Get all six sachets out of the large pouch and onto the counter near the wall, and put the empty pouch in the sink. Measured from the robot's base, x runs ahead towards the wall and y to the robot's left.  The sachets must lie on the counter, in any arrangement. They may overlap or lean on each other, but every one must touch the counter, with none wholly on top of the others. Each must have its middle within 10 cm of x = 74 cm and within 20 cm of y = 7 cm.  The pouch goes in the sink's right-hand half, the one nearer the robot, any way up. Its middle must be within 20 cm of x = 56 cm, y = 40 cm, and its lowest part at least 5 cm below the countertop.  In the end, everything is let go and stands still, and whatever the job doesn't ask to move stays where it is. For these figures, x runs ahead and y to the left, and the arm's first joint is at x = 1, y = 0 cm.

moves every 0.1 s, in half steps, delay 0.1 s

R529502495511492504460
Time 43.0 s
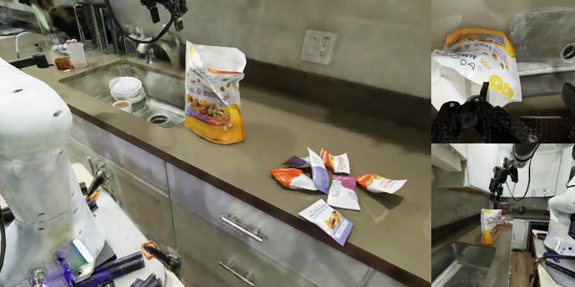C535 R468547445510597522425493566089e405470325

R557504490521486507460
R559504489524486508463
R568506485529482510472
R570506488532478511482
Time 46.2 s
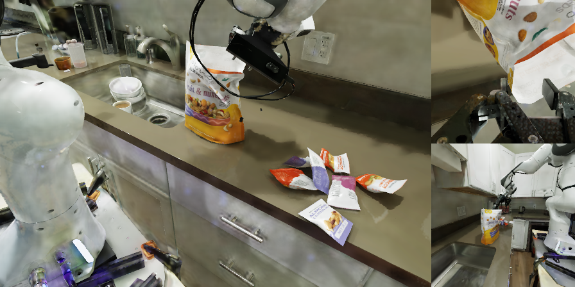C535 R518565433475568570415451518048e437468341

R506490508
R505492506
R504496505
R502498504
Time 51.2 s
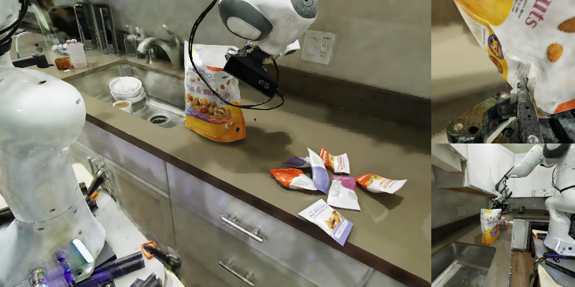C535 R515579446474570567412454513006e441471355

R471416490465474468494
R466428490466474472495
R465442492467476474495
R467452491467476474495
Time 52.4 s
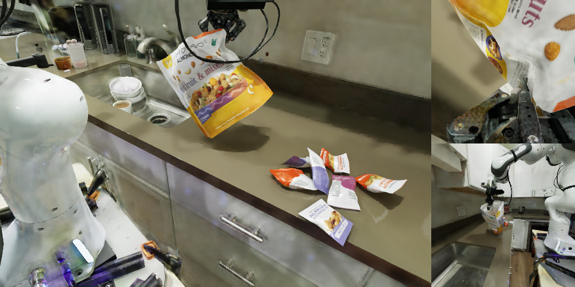C535 R503564448498599517402502480005e432468346

R497508493458478469495
R502514495458478469495
R507522501457478470495
R512526503457478470495
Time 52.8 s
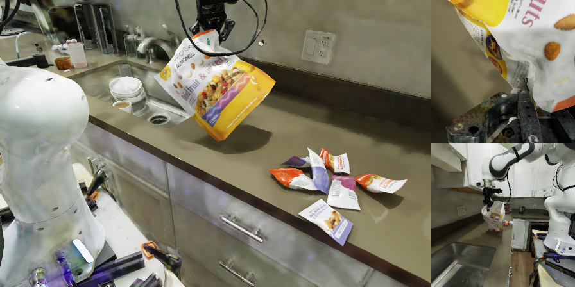C535 R499567450511599501407511464005e431469351

R518534509455478471495
R523538511454478469495
R528542516454478469495
R531542518453478467495
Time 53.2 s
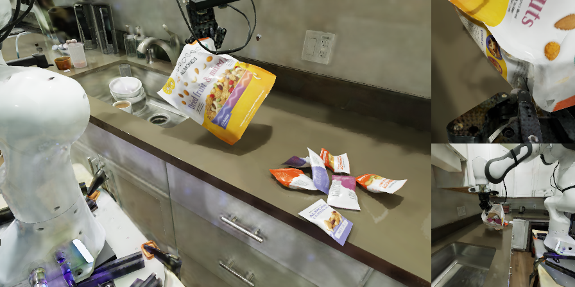C535 R498575453525596486416514447005e432471361

R533542522453480467495
R535540523453480467495
R540540527453480467495
R546540531455480466495
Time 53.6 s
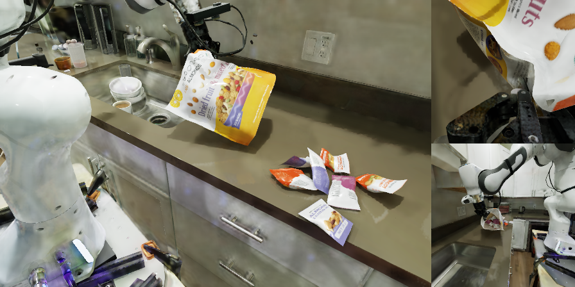C535 R498586457538588472427511433005e433476374

R550540536454478464495
R552540539454478464495
R554536543452476465495
R556534546452476465495
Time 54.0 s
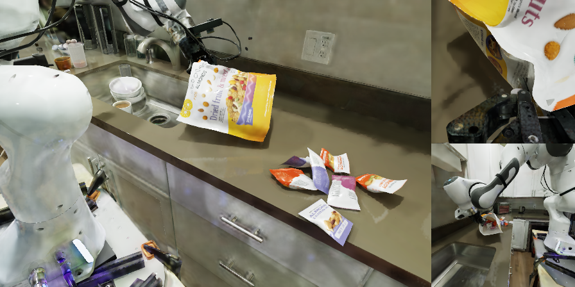C535 R500597463552577463438504422005e433486389

R559520549452476465495
R559510554451474464495
R560492555451474464495
R558478556453474463495
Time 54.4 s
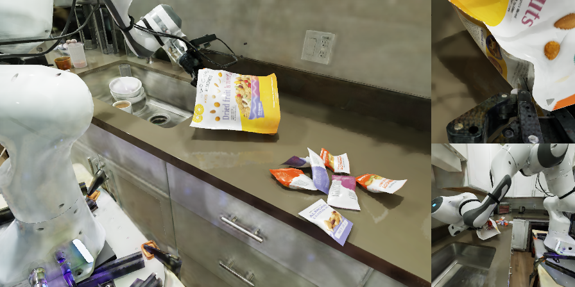C535 R504608470565563457450493414005e432499402

R557464559453474463495
R558458561455474462495
R557456559455474462495
R555456558456474459495
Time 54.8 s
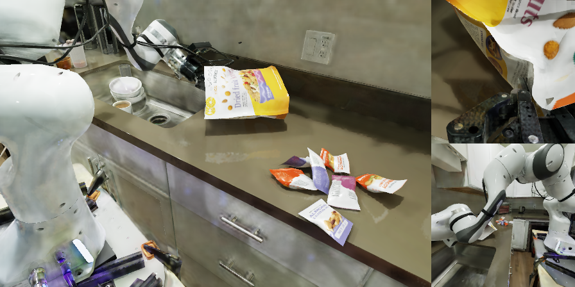C535 R508611477577546457463479410005e430511410

R550454558456474459495
R546452558456474459495
R538448546467482465495
R533444542472482465495
